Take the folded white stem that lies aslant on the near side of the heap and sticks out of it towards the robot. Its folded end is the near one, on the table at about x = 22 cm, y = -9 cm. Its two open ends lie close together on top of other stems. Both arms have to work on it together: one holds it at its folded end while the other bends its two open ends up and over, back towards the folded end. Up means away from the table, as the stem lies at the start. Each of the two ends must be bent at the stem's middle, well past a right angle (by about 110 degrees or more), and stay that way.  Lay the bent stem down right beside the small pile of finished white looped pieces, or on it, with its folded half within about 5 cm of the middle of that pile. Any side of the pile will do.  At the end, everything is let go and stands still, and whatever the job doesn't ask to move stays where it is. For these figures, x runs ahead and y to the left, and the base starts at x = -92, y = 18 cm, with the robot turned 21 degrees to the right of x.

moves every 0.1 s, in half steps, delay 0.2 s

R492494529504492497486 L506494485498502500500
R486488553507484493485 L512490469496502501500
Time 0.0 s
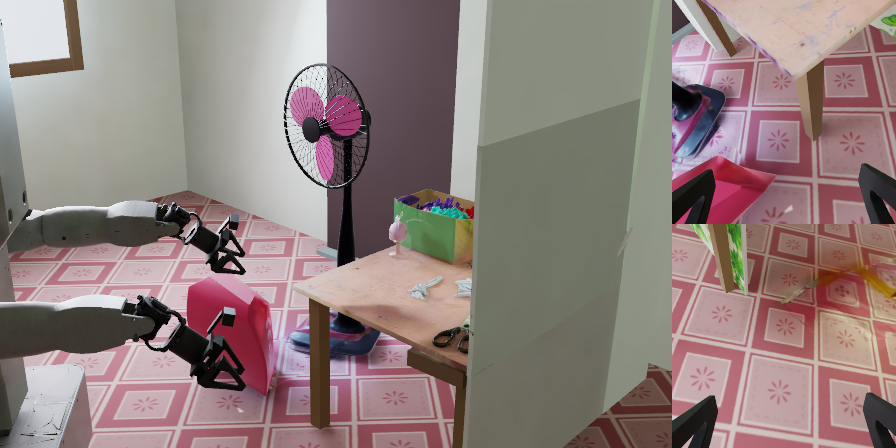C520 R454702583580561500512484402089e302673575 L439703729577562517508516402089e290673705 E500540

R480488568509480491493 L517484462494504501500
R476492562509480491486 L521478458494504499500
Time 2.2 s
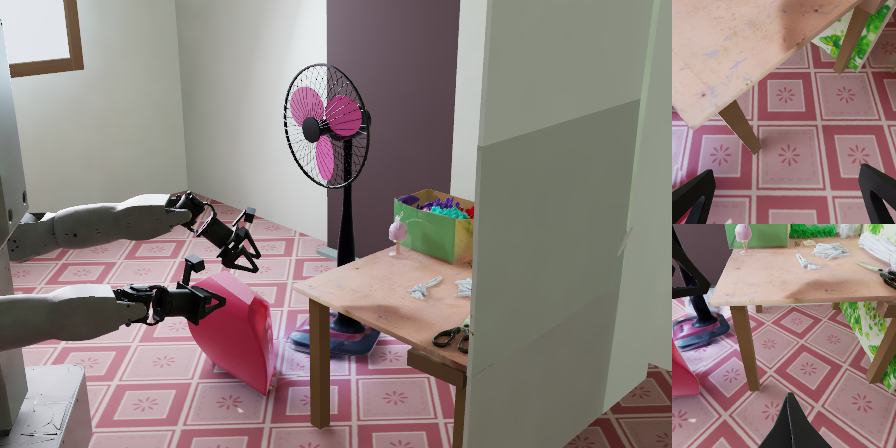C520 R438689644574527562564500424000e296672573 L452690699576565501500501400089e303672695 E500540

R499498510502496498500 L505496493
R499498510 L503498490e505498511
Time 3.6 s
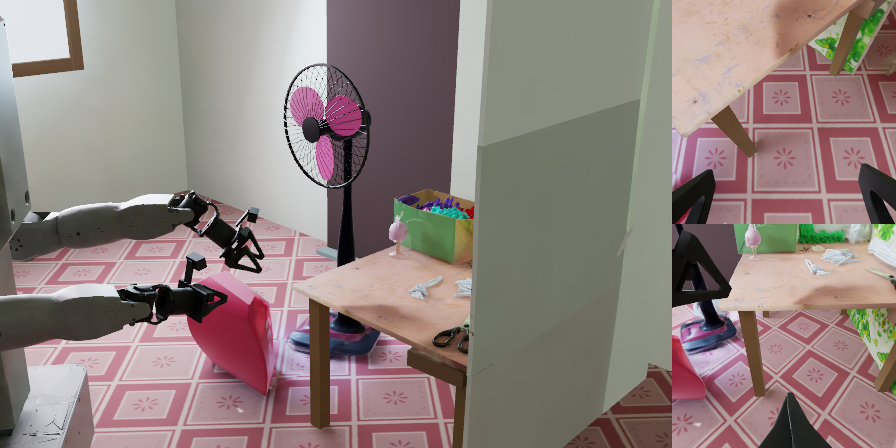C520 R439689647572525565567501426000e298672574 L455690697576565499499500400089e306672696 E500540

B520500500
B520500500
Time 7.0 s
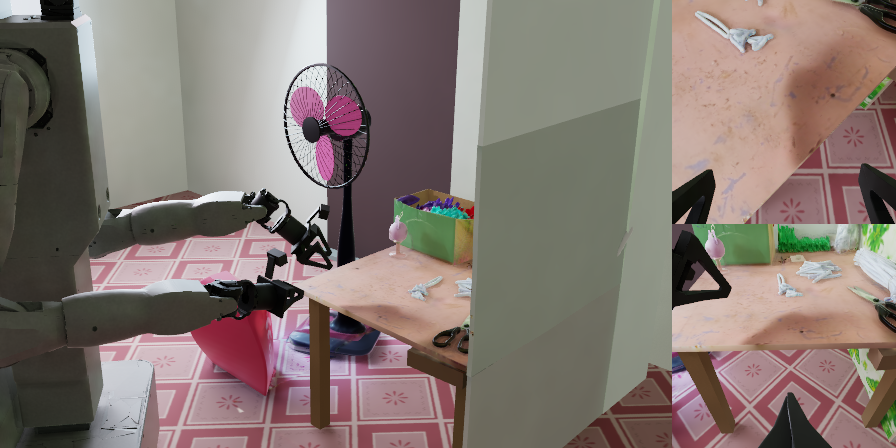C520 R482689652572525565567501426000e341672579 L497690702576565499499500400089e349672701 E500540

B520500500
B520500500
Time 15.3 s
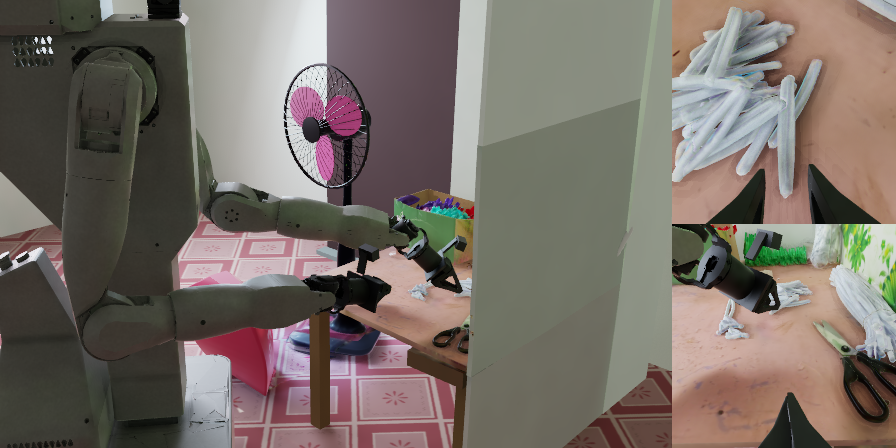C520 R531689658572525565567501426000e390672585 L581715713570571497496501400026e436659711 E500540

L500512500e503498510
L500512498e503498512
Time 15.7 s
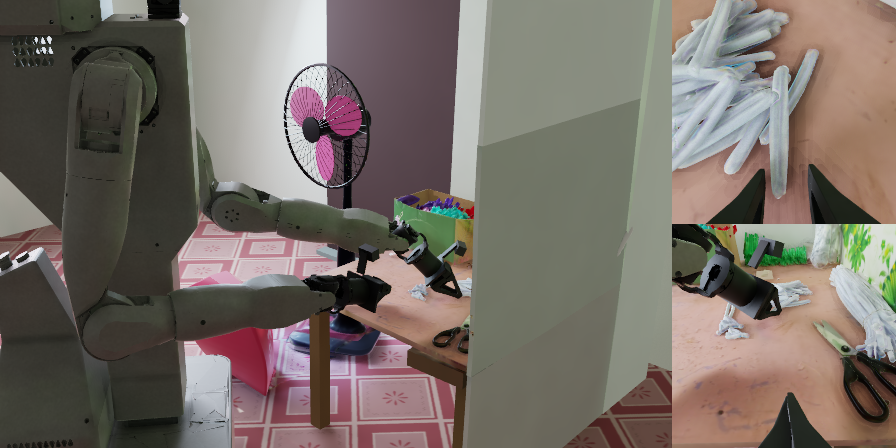C520 R531689658572525565567501426000e390672585 L581718711570571497495501400026e436659711 E500540

L497502508
L497502506
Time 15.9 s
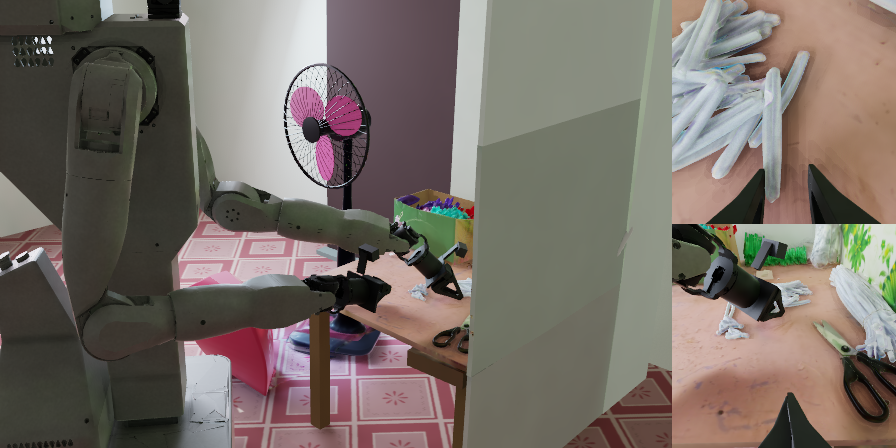C520 R531689658572525565567501426000e390672585 L582718710571571496494501400026e436659711 E500540

hold
L498502504
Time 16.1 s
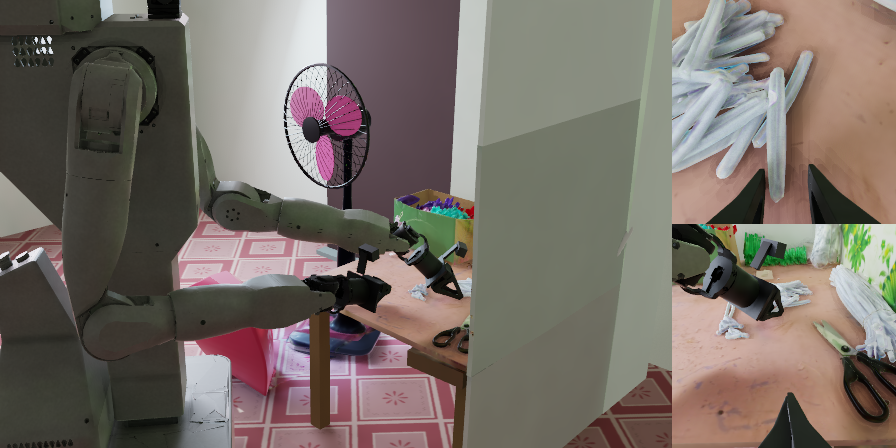C520 R531689658572525565567501426000e390672585 L582718711571571497494501400026e436659711 E500540

hold
hold
hold
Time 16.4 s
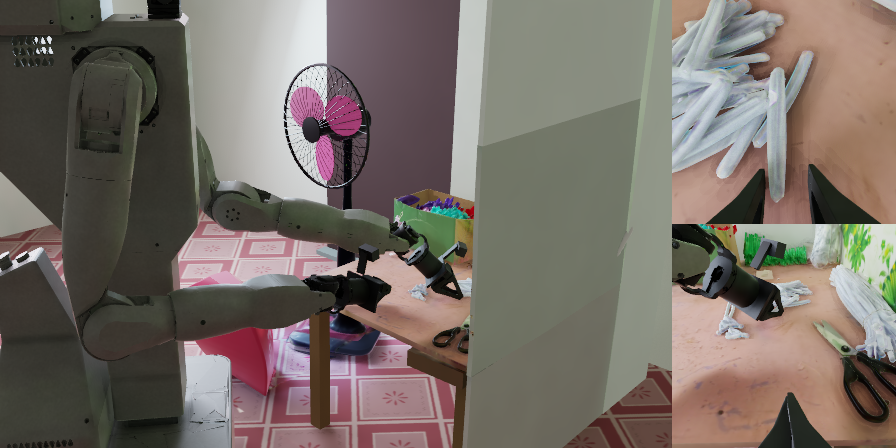C520 R531689658572525565567501426000e390672585 L582718711571571497494501400026e436659711 E500540

hold
hold
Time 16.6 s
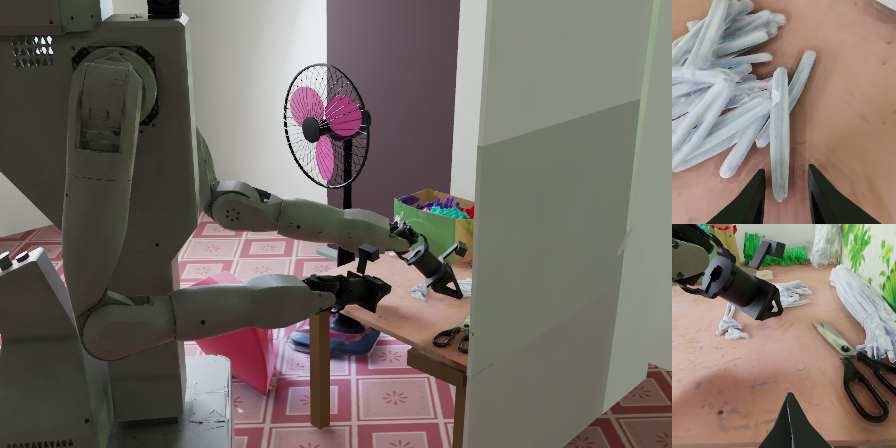C520 R531689658572525565567501426000e390672585 L582718711571571497495501400026e436659712 E500540

hold
L500500498500500500474
L500500498500500500474
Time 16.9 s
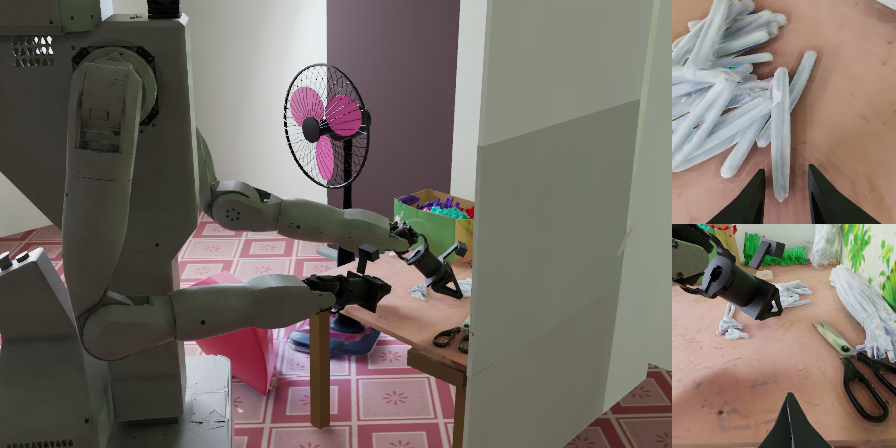C520 R531689658572525565567501426000e390672585 L582718711571571497495501400026e436659712 E500540

L500500498498500500488
L500500498500500500495
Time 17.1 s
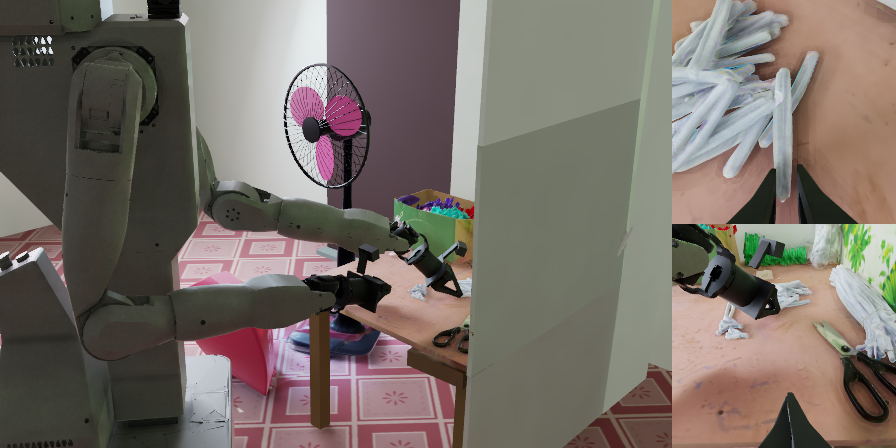C520 R531689658572525565567501426000e390672585 L582718712571571497495501400009e436659712 E500540

L500500500500500500495
L500500500500500500495
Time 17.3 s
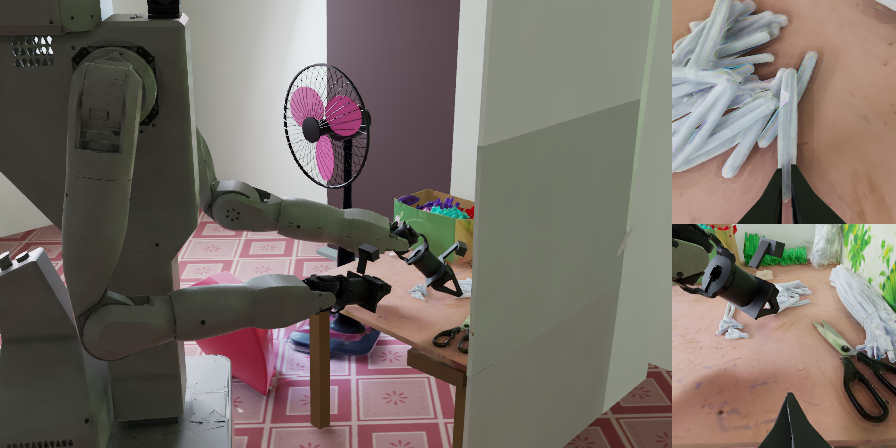C520 R531689658572525565567501426000e390672585 L582718711571571497495500400006e436659712 E500540

R507508523502486498500 L496474501
R515514544507476495500 L492448501500502500495
R524518549507472493500 L472438499498514496495
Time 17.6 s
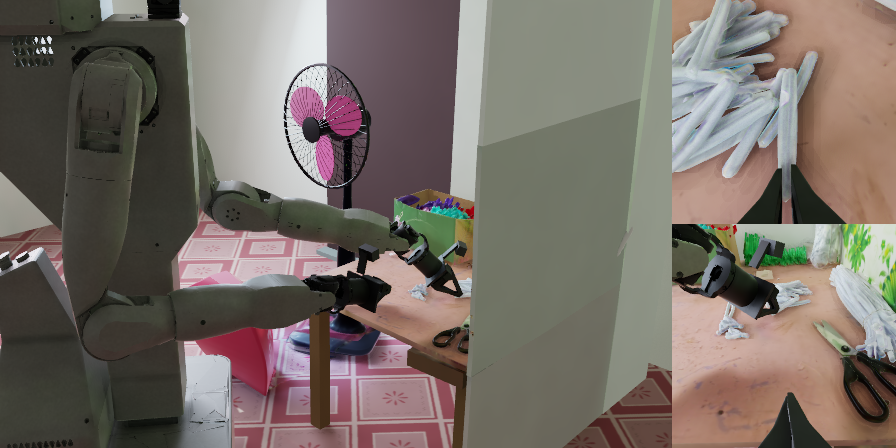C520 R531689659571525566568501427000e391672585 L581718711570571497495500400006e436659712 E500540

R528512548507474493500 L449450504498524496495
R521506529502484496500 L454484517502514498495
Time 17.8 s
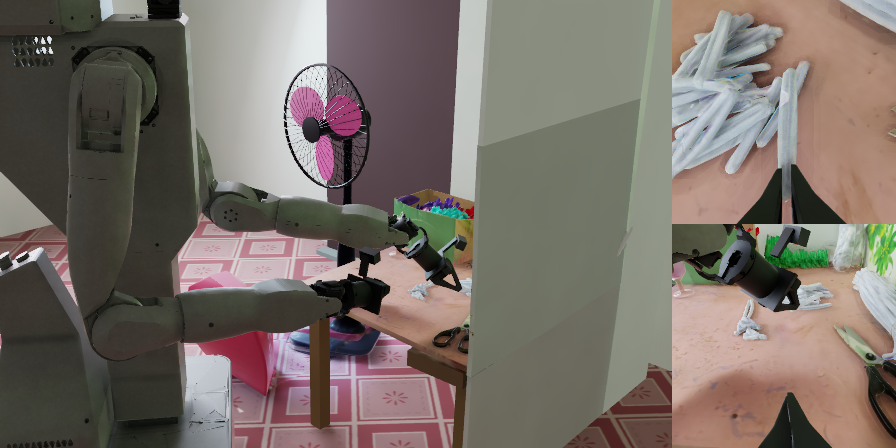C520 R532692664564522574575502434000e396672585 L581711710571571494492499400006e434660713 E500540

R519506528502484496500 L447500520502516500495
R515510544507476495500 L437490504500528498495
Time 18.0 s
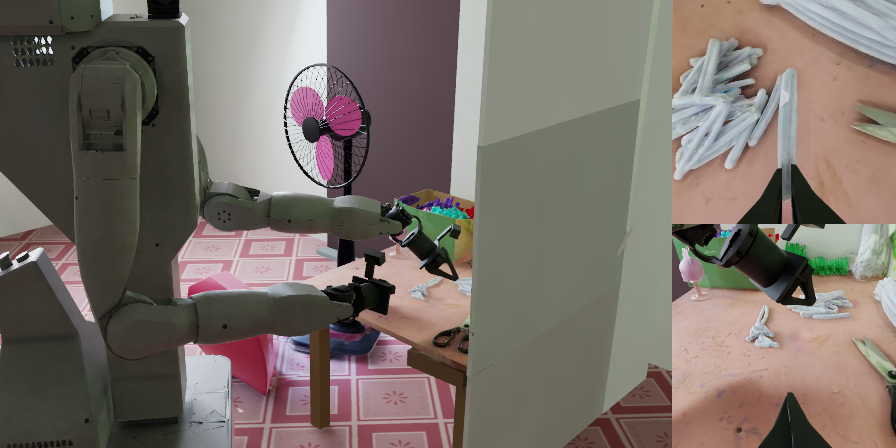C520 R534693669558519579580502441000e401672585 L577706710571569488484499401006e429662718 E500540

R512516532504484498500 L456486497500522496495
R523506527504486497500 L453490519502518496495
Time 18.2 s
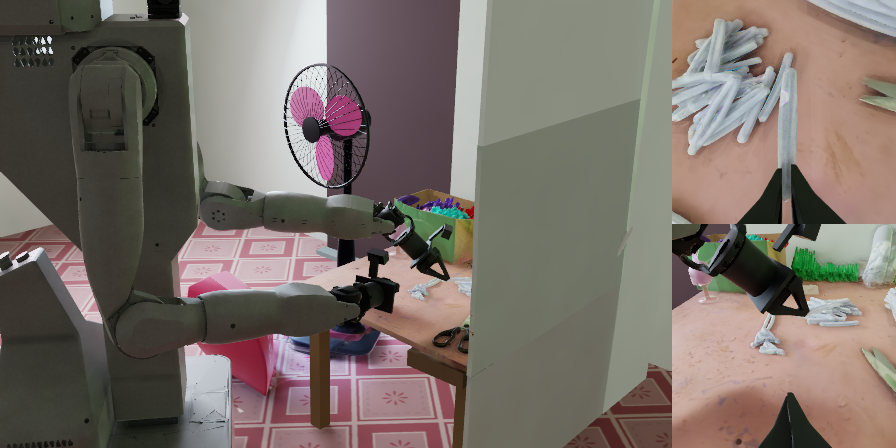C520 R534694672553517583584501446000e406672585 L571706710570569483477499403006e425663723 E500540

R521504541507478493500 L438486511500526498495
R518512532502484496500 L458480501500520496495
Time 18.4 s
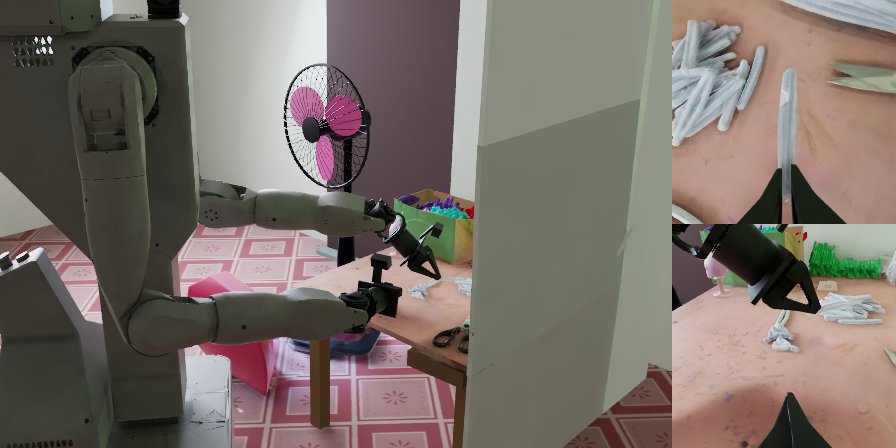C520 R535696675547516587588502452000e411672586 L566705710569569477469499405006e420664729 E500540

R523502539504486497500 L454490515502518496495
R522502553509478495500 L441486505498526496495
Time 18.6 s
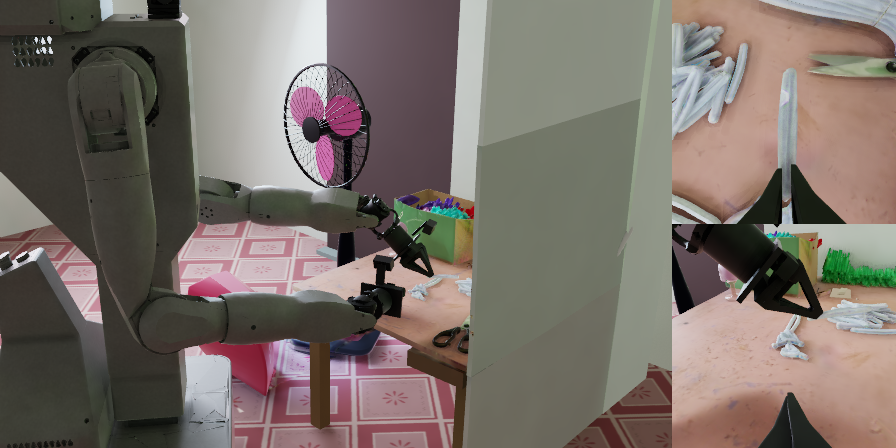C520 R536698679541514590591501459000e415671588 L561703709567568470460499408006e416664735 E500540

R515512540504484498500 L452488496498522498495
R522496535502494496500 L458492515502516498495
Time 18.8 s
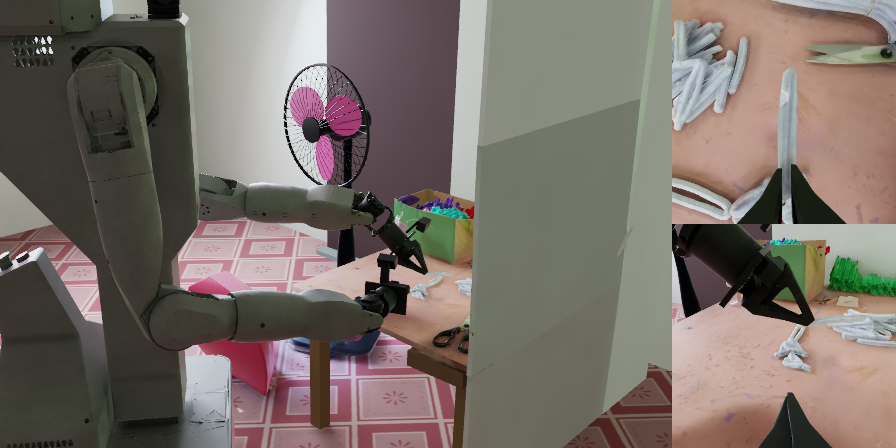C520 R538698682536511593593501464000e420670590 L557701710566567465454499411006e413663740 E500540

R518492538502494496500 L457490509502520496495
R512506536 L456482499500522496495
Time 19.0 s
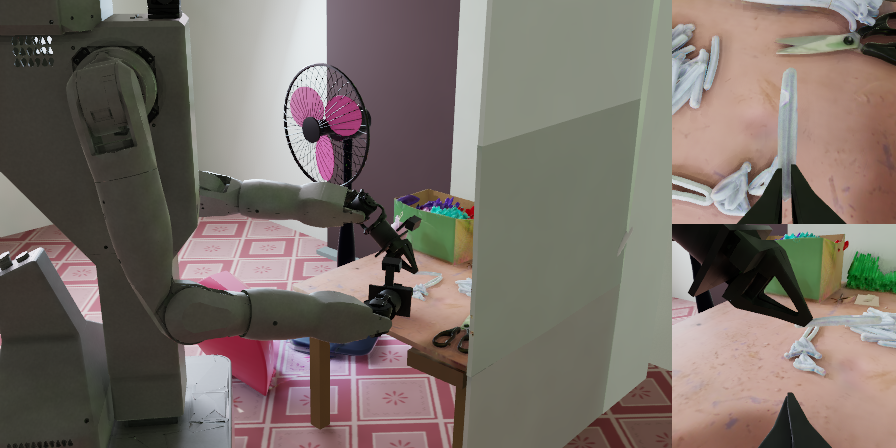C520 R539700687531510595595501469000e425669594 L551701710563566460448499415006e409662745 E500540

R507500525 L473492505500512498495
R506498521 L477496505500508498495
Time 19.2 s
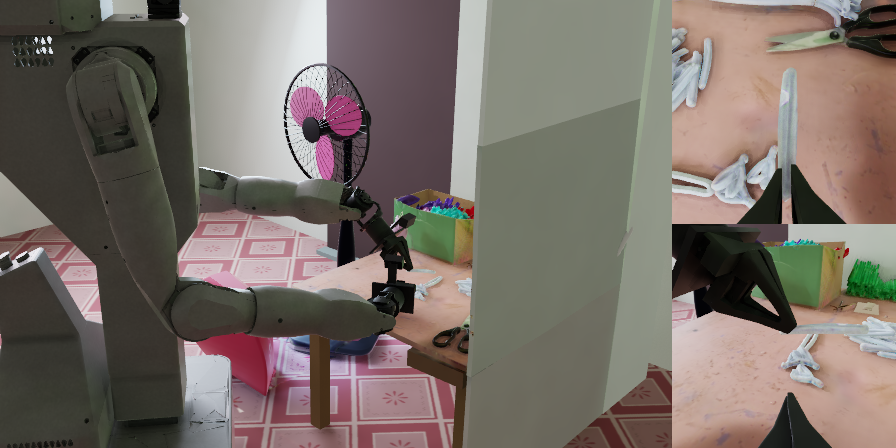C520 R541700689530509595595501470000e428669596 L548699710561565455441500419006e407661749 E500540

R508498519 L476494499500510498495
R508496519 L474494495498512498495e486488529
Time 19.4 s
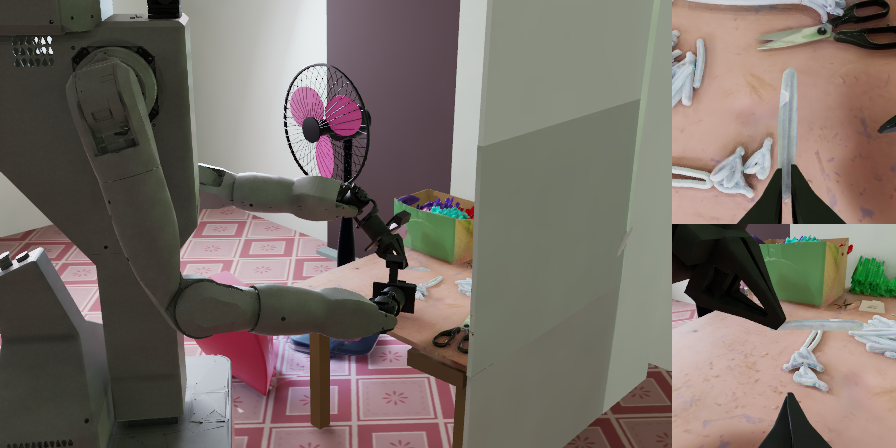C520 R541701692529509595596501471000e429668597 L545698711560565454438500421006e405660753 E500540

R506498519 L480494498498510498495
R504498517 L483494504500508500495
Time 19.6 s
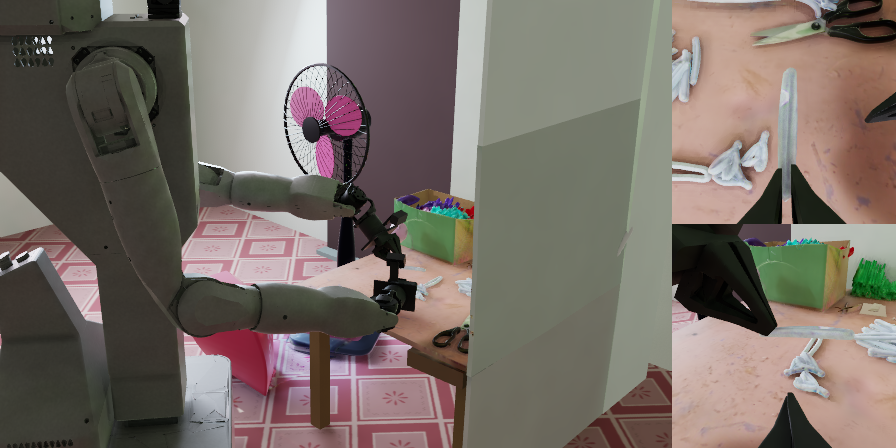C520 R542700693529508595596501471000e430668599 L543698710559565451436500423006e404659754 E500540

R505500513 L487492506502506498495
R505500513 L486492500500508498495
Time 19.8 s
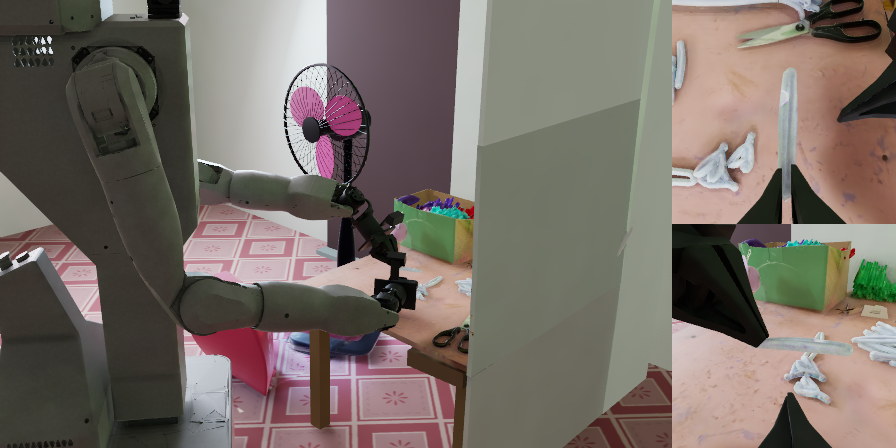C520 R542700695529508595596501471000e430668600 L541698709557564448433500426006e403658757 E500540

R505500513 L484494498500508498495
R503498510 L488498501
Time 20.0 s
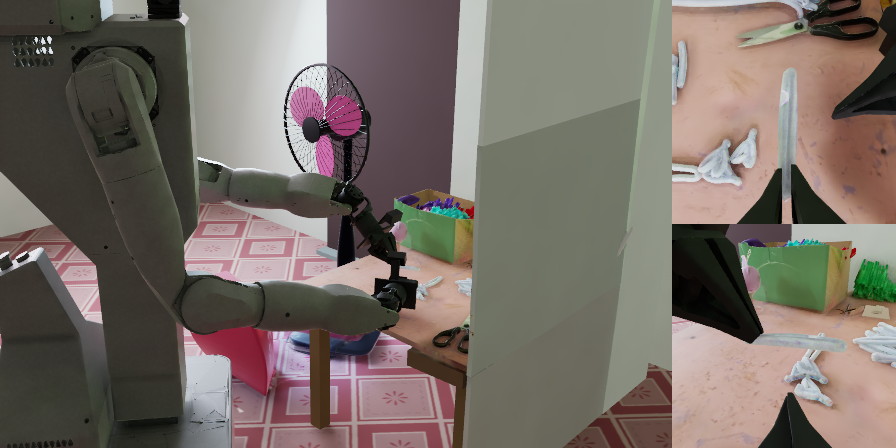C520 R542700696529508595596501471000e431667600 L540697710556564448431500427006e402657758 E500540

R501496506 L494500497
R502498504 L498500498
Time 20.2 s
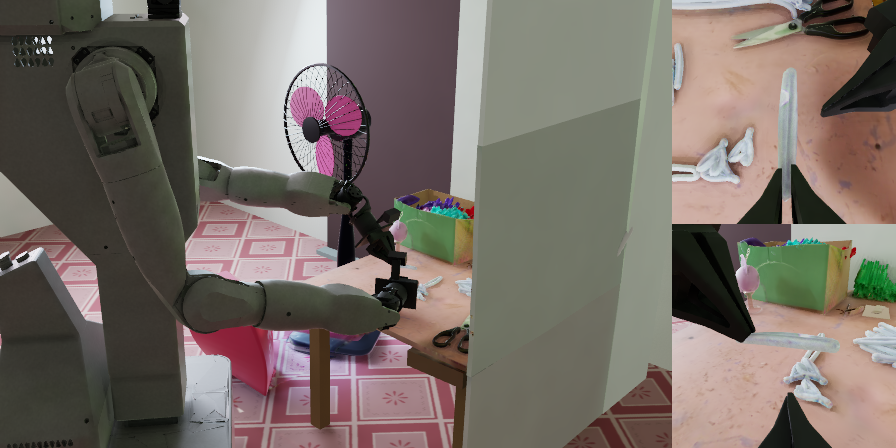C520 R543700697529508595596501471000e431667601 L538696710555564447430501429006e402657759 E500540

hold
hold
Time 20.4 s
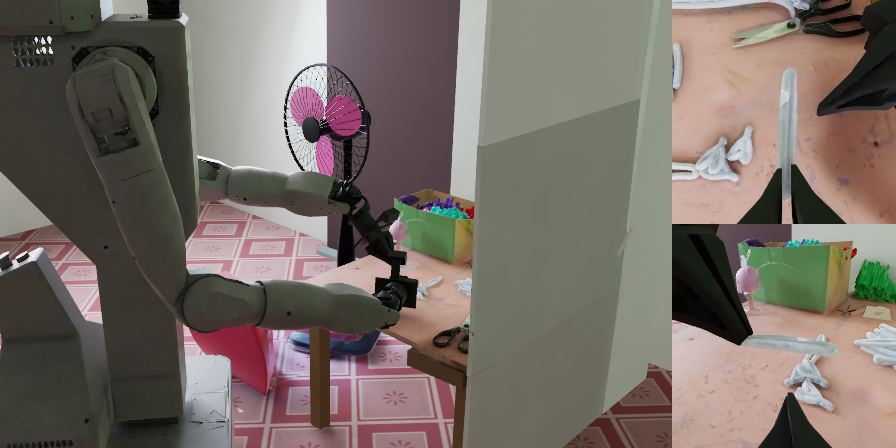C520 R543700697529508595596501471000e432667601 L538696710555564446430501429006e401657760 E500540

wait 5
R520496517
R538494535
R542476535
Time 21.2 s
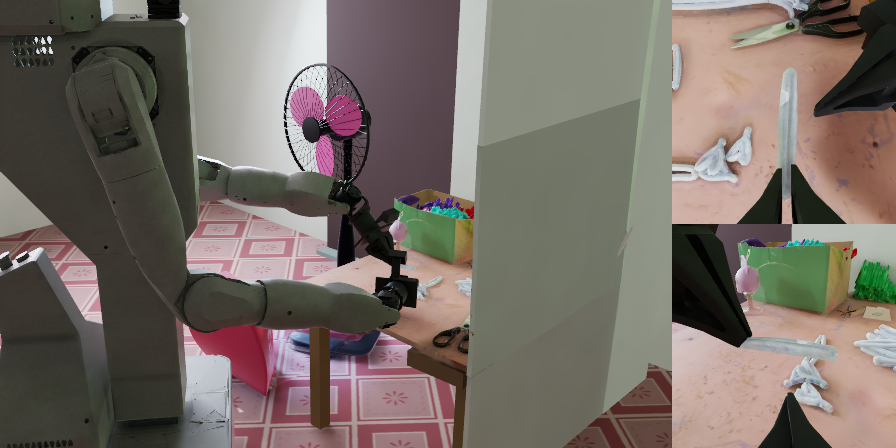C520 R543701697529509595596501471000e433667602 L538696710555564446430501429006e401657760 E500540

R535460528
R519458512
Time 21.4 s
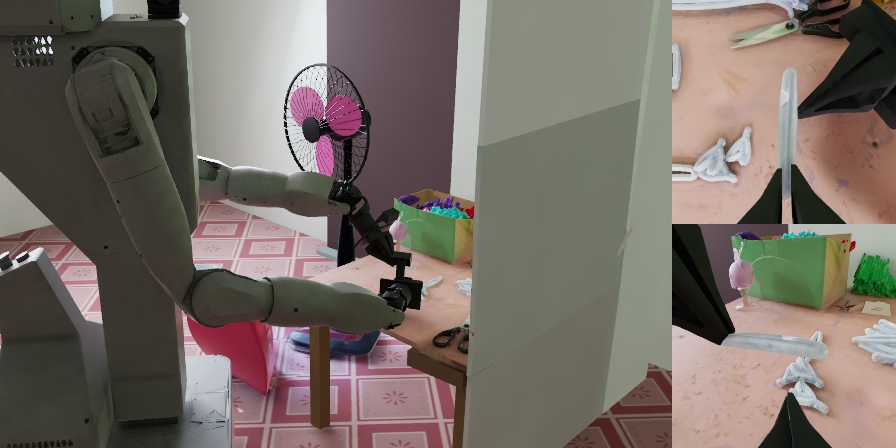C520 R547702700529510595596501471000e436665605 L538696710555564446430501429006e401657760 E500540

R504460502
R494460501
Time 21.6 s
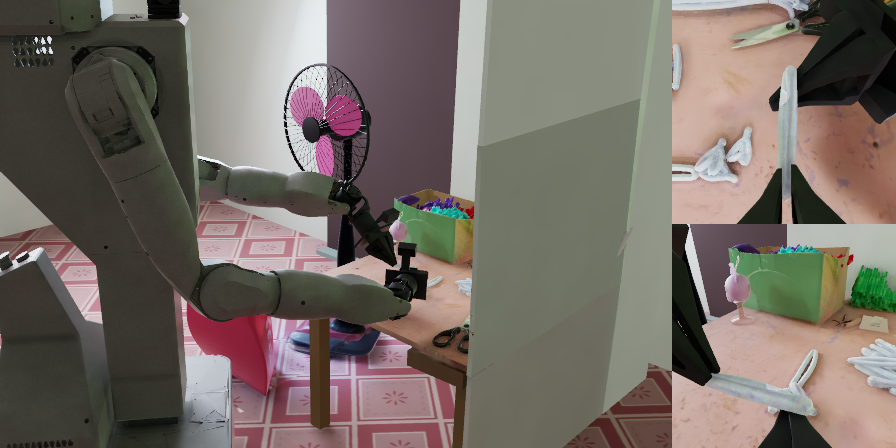C520 R550697704528508596596501471000e439664607 L538696710555564446430501429006e401657760 E500540

R487468505
R478482511
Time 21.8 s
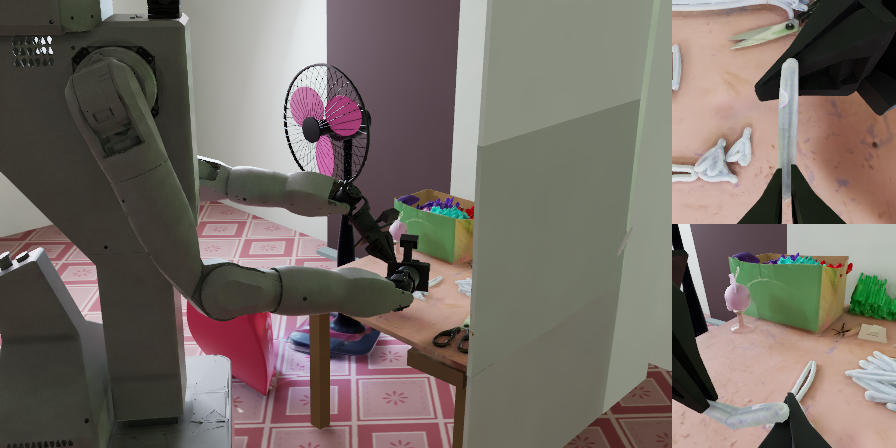C520 R550692705528508596596500472000e439664607 L538696710555564446429501429006e401657760 E500540

R474486517
R471494521e485506492
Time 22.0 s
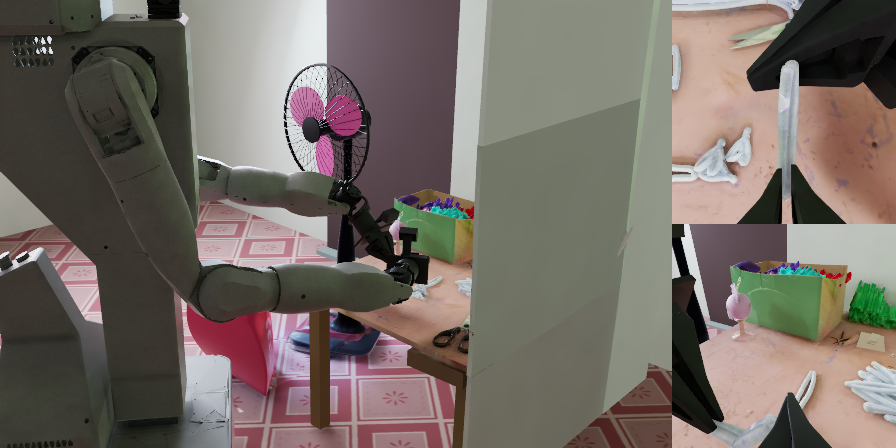C520 R550688706529508595596500471000e438664607 L538696710555564446429501429006e401657760 E500540

R472500519e489504493
R476504513
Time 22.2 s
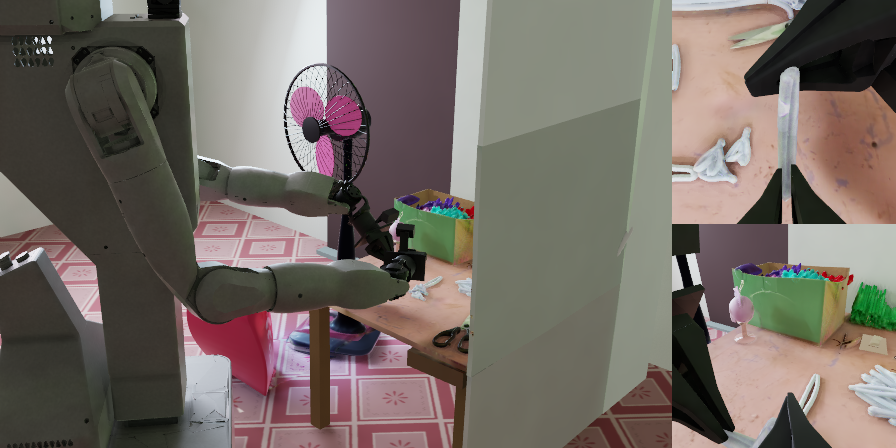C520 R548686707529508595596500471000e436665606 L538696710555564446429501429006e401657760 E500540

R488506503
R490510503
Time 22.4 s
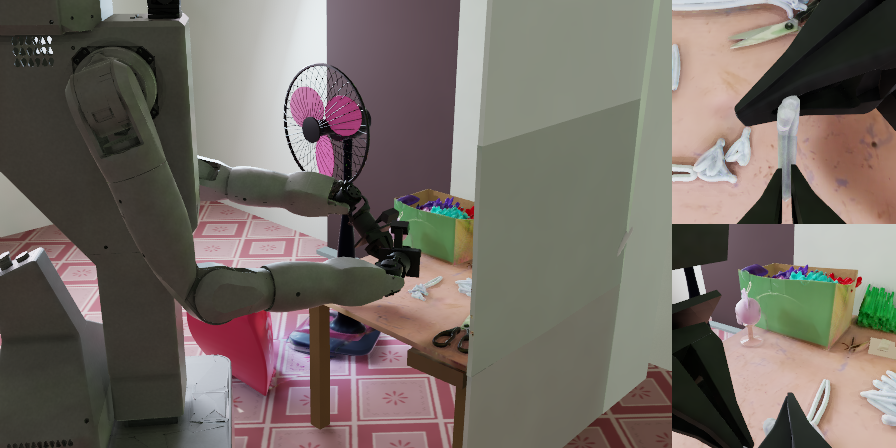C520 R545686710529508595596499471000e435666606 L538696710555564446429501429006e401657760 E500540

R489510505
R485514506
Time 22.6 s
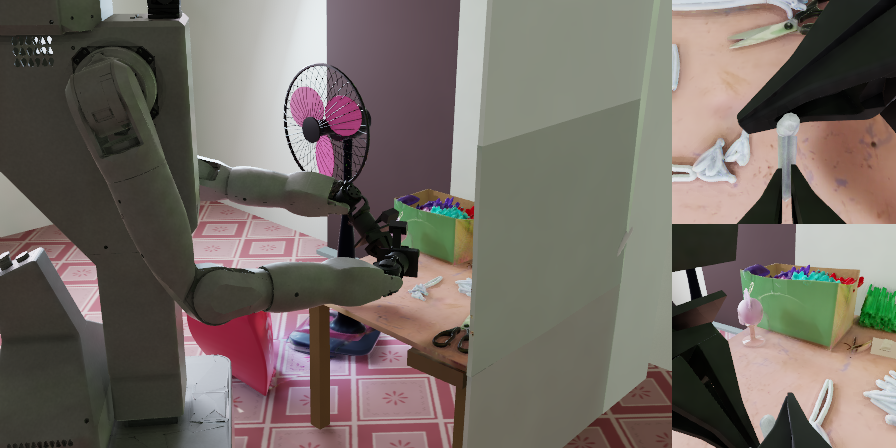C520 R544686710529508595596499471000e435666606 L538696710555564446429501429006e401657760 E500540

R483516508
R483516510
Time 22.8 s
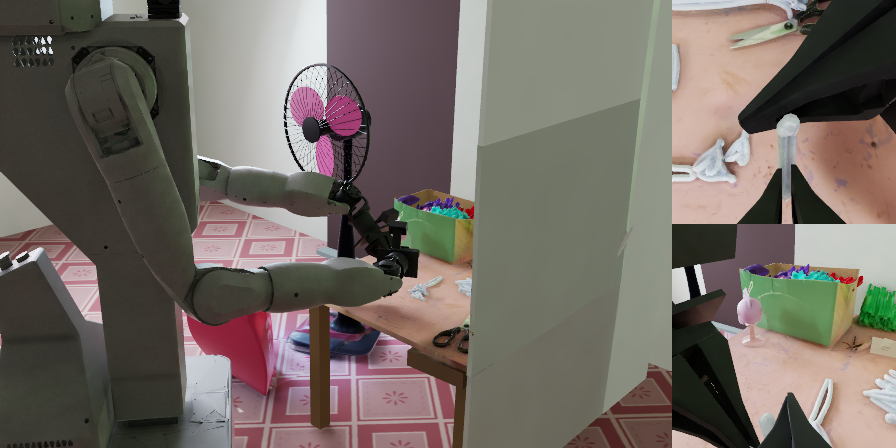C520 R544687710529508595596500471000e434666606 L538696710555564446429501429006e401657760 E500540

R485512506
R490506503
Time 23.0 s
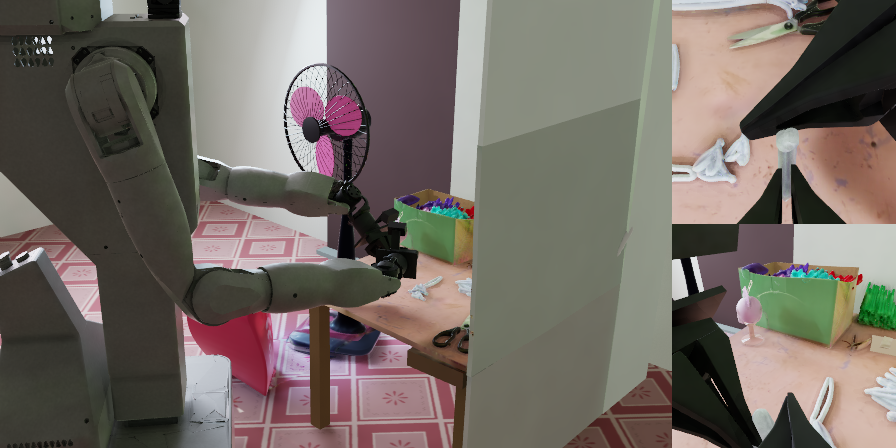C520 R544687711530508595595500470000e434666606 L538696710555564446429501429006e401657760 E500540

R492504501
R494506499
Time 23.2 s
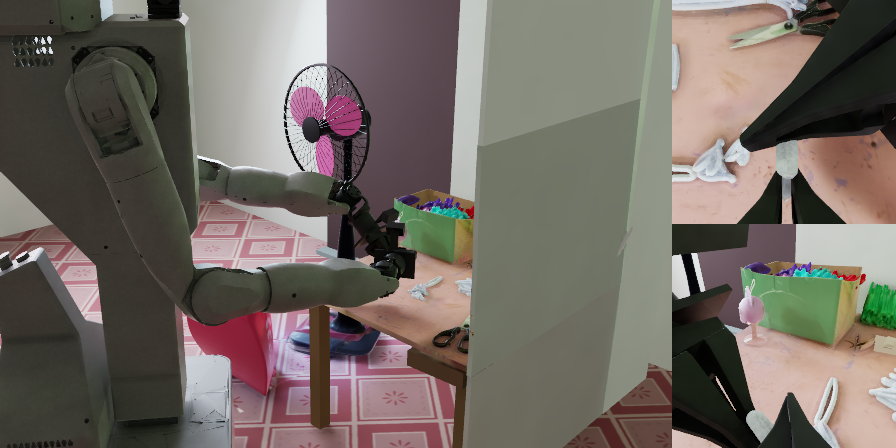C520 R543688712530508595596500470000e433666607 L538696710555564446429501429006e401657760 E500540

R494506499e503500492
R494504499e503500492
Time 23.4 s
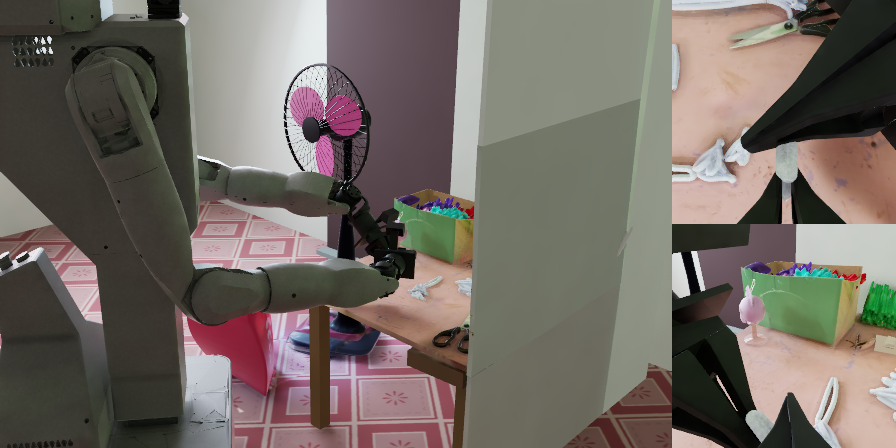C520 R543688712530508595596500470000e433666607 L538696710555564446429501429006e401657760 E500540

R496502500
hold
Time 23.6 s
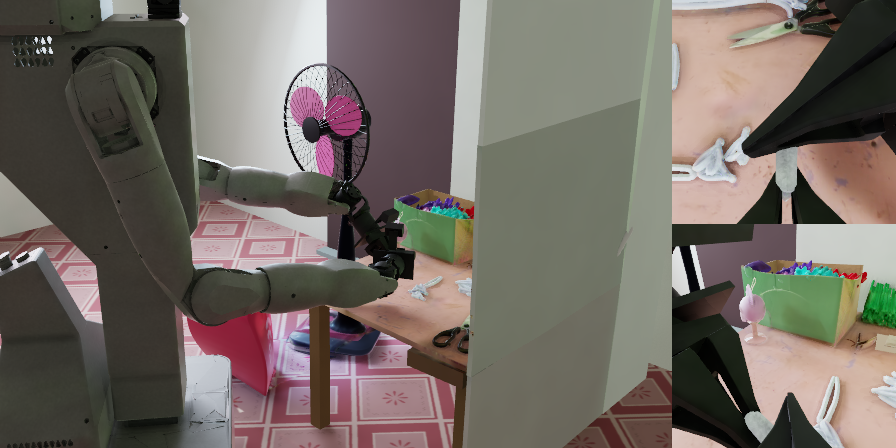C520 R542689712530509595595500470000e433666606 L538696710555564446429500429006e401657760 E500540

hold
hold
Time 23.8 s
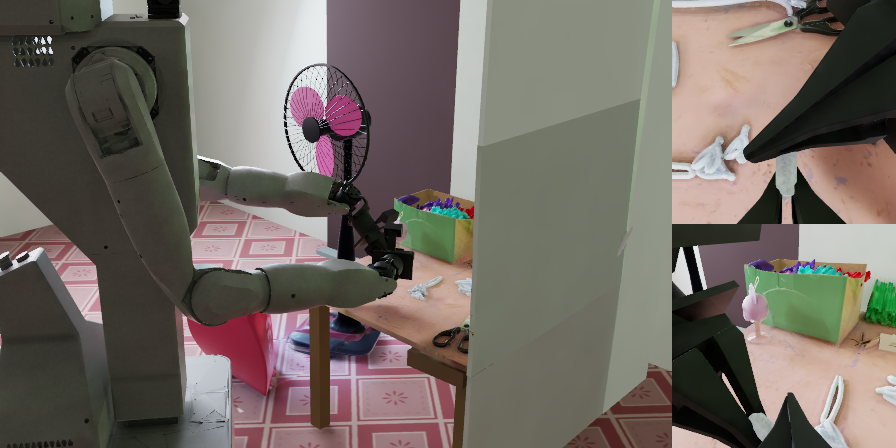C520 R542689713529509595596500471000e433666606 L537697710554564446429500429006e401657760 E500540

hold
hold
hold
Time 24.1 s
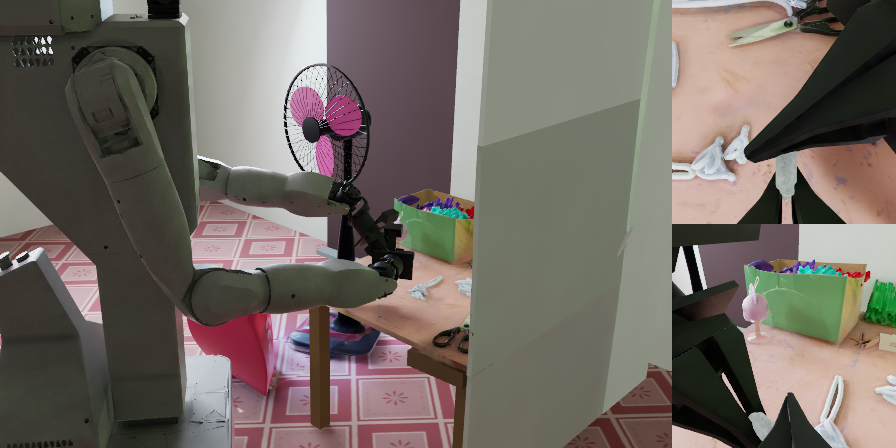C520 R542689712529509595596500471000e433666606 L538697710554564446429500429006e401657760 E500540

hold
hold
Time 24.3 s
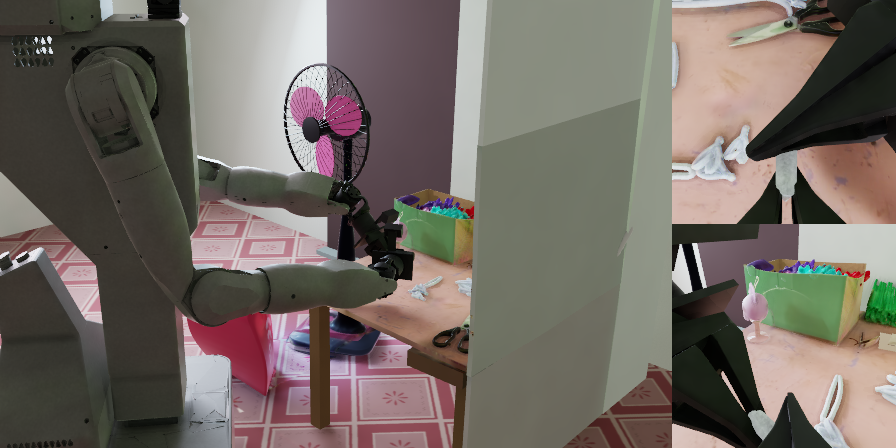C520 R542689712529509595596500471000e433666606 L538697710554564446429500429006e401657760 E500540

R506486481
R513472459
R499472439 L503502504500486504495
R487480426 L507506511499472506495
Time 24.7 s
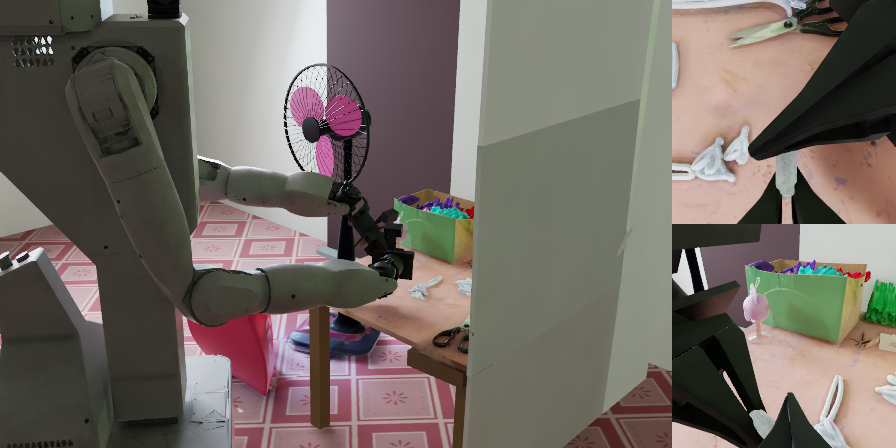C520 R542687711528509596596500472000e433666604 L538696710554564446429500429006e401657760 E500540

R477498441 L502508504499476506495
R473504444 L495516491497480508495
